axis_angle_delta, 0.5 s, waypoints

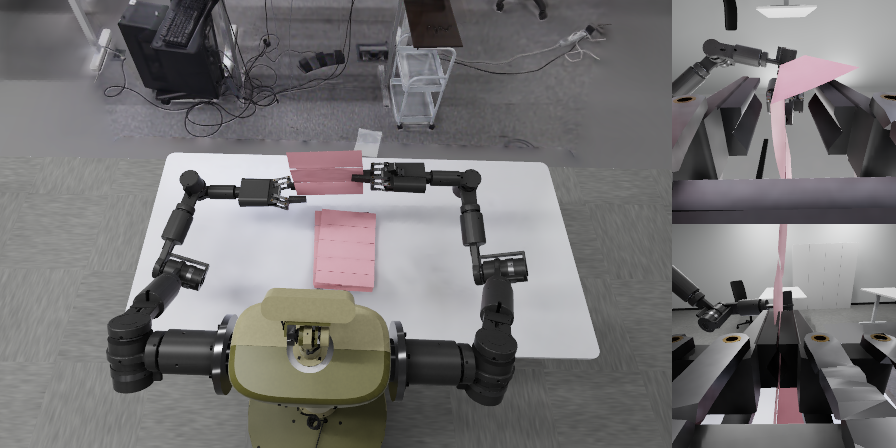R 533 -97 399, -1 100 -1, 100 1 -2, 1. L 532 68 294, 0 -100 7, 100 0 1, 33. Camera -142 -41 1379, 46 0 -89, 4 -100 2

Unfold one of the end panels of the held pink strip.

right position: 0.1 -0.1 0.2; rotation: 0.27 -0.41 0.87 0.1; gripper: 0.0
left position: -0.4 -0.1 -0.4; rotation: 0.83 0.52 0.18 0.1; gripper: 1.7
